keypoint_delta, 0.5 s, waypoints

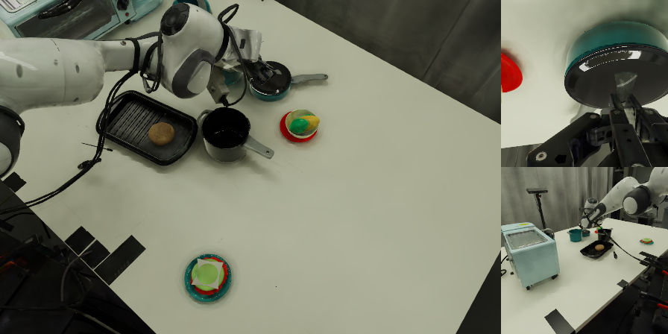R 42 788 677, 56 78 28, -46 0 89, 11. Camera 845, -1 89 45, 100 1 0

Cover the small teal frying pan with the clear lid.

R500500499507500488492500514
